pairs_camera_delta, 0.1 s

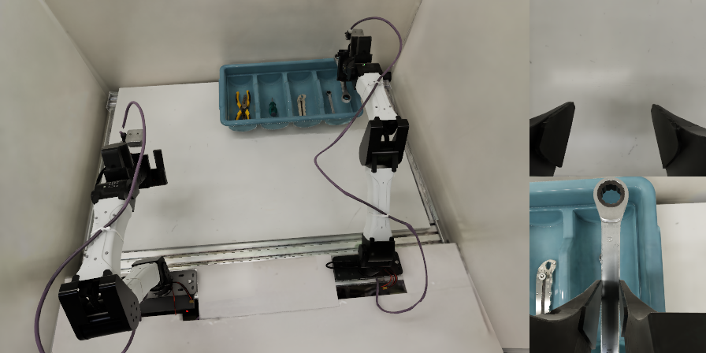R 282 -373 1130, -3 -44 90, 100 -3 2, 19. L -349 -6 932, -7 -32 95, 99 -10 4, 84. Camera 979, -1 -47 -88

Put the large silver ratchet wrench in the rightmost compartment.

R: position x=-9 y=-4 z=+7 rotation rx=-1.0 ry=+0.0 rz=-2.3 grip=-19 | L: position x=+0 y=+0 z=+0 rotation rx=-0.1 ry=+0.0 rz=+0.1 grip=+1
